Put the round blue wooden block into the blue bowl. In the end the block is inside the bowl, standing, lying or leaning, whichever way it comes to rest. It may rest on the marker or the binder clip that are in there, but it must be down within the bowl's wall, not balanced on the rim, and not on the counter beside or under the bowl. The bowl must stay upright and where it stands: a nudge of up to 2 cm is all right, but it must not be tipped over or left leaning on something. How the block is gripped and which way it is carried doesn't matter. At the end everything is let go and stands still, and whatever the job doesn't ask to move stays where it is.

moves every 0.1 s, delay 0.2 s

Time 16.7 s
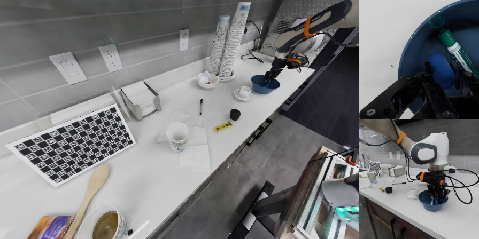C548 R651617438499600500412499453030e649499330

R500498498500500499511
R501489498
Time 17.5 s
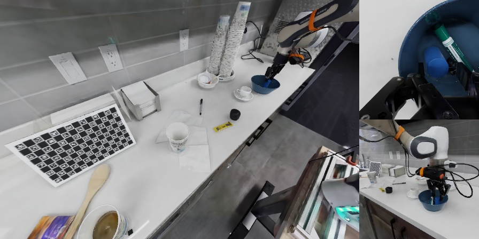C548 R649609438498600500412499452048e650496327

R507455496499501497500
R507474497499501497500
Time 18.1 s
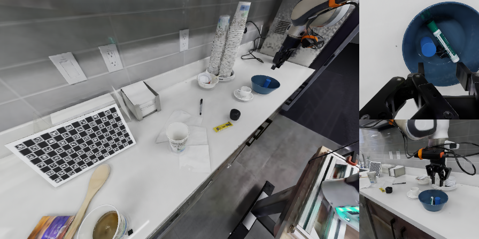C548 R649590438497600501413498451048e651491321

R507497500499502496500
R505497501499501497500
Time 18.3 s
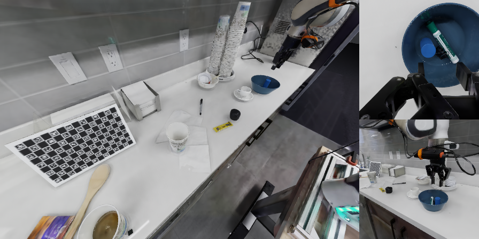C548 R649590437497600501413498451048e651491321

R503497501
R502498501
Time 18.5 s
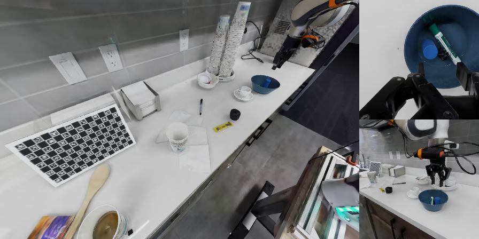C548 R650590437498600501412499452048e651491321

hold
hold
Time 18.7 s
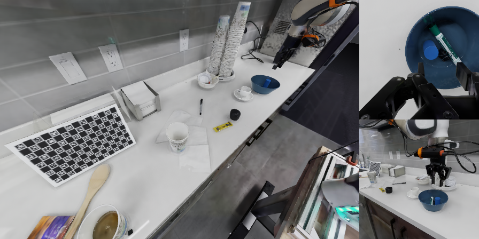C548 R651589437500600500412500452048e651491321

R500502501
R499502501
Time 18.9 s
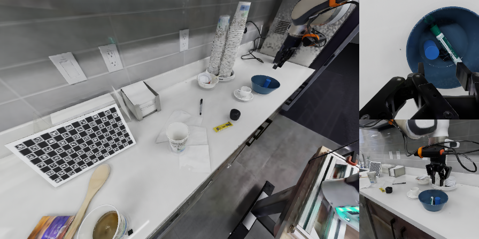C548 R651589437500600500412500452048e651491321

R499502501
hold
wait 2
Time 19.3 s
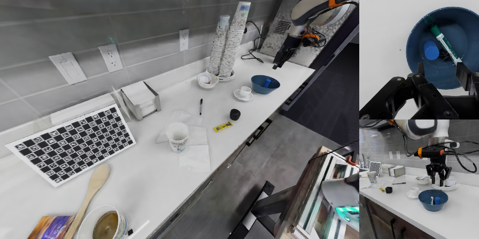C548 R651589437500600500412500452048e651491321

hold
hold
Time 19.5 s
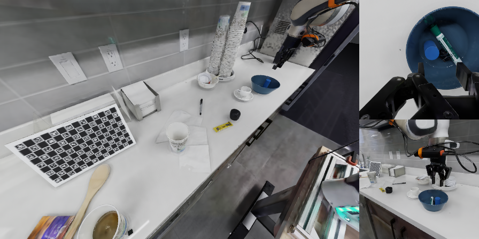C548 R651590437500600500412500452048e651491321

hold
hold
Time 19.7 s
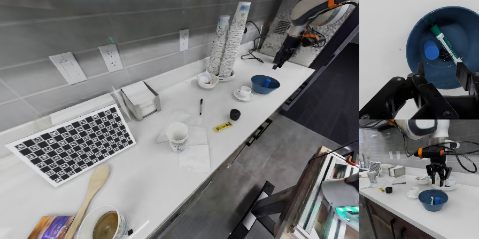C548 R651590437500600500412500452048e651491321

hold
hold
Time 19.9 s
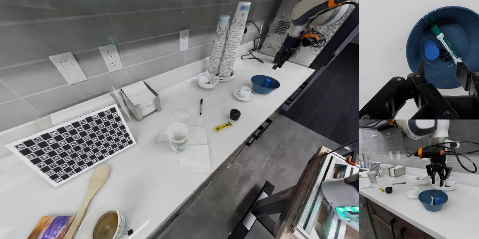C548 R651589437500600500412500452048e651491321

hold
hold
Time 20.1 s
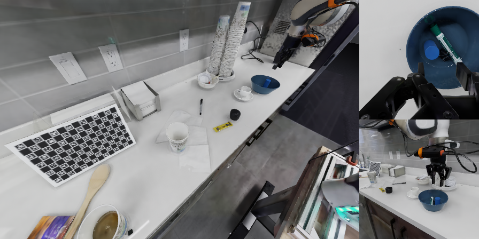C548 R651589437500600500412500452048e651491321

hold
hold
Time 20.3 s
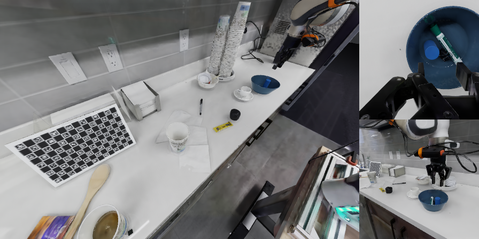C548 R651589437500600500412500452048e651491321

hold
hold
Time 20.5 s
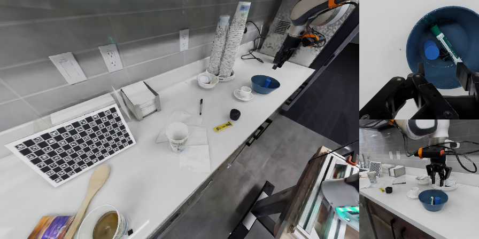C548 R651589437500600500412500452048e651491321

done
